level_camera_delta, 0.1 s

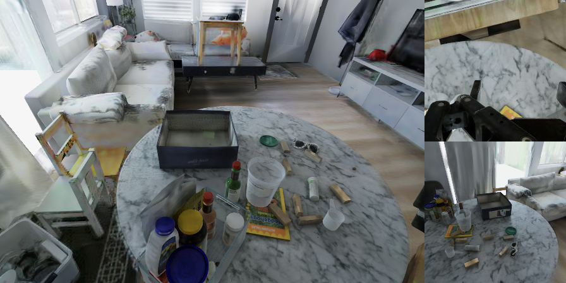R 344 258 172, 8 98 -19, -89 -1 -45, 87. Camera 586, 3 61 79, 100 -5 0

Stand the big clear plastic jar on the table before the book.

R444517577496498513500
